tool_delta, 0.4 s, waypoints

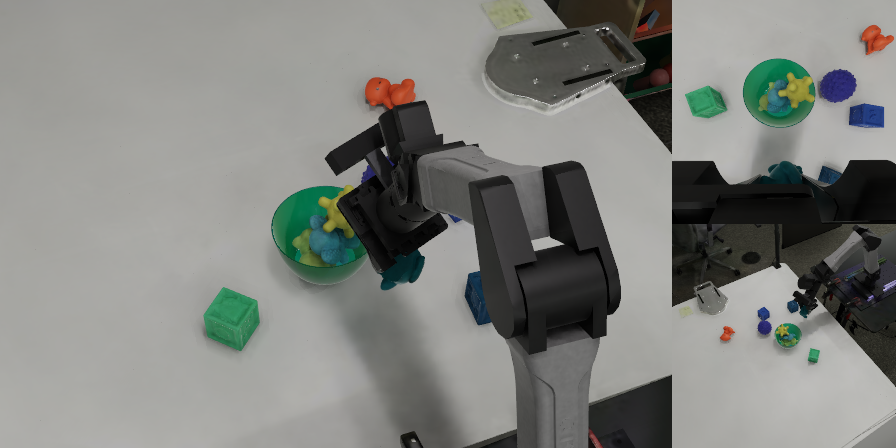R 77 946 734, -27 87 41, 78 -4 62, 49. Camera 1105, 0 77 64, 100 0 0

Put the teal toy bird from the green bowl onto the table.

R480508512485523522494
